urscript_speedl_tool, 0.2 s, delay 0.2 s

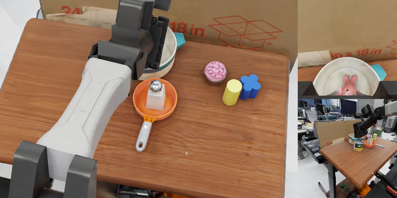R -9 756 501, 20 66 72, 96 0 -27, 38. Camera 798, 0 89 46, 100 0 0

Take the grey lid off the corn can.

speedl(in_tool([0.053, -0.055, -0.200, 0.08, -0.18, -0.04]), a=5)
rq_move(112)
